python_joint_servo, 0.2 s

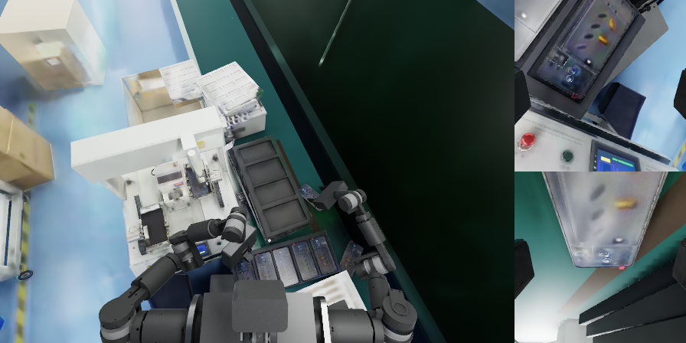R joints 143 -74 50 65 51 -72 -18, 563 -308 58, 37 37 -85, -70 71 0, 86. L joints -136 -112 155 -90 -67 122 26, 211 65 183, -38 0 -93, -74 60 30, 86. Camera 60 12 1284, 46 -1 -89, 0 -100 1
right.servo_j([2.490, -1.290, 0.876, 1.131, 0.885, -1.252, -0.322])
right.gripper.move(0.086)
left.servo_j([-2.381, -1.959, 2.701, -1.570, -1.162, 2.123, 0.449])
left.gripper.move(0.086)

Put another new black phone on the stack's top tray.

right.servo_j([2.484, -1.302, 0.869, 1.099, 0.883, -1.221, -0.338])
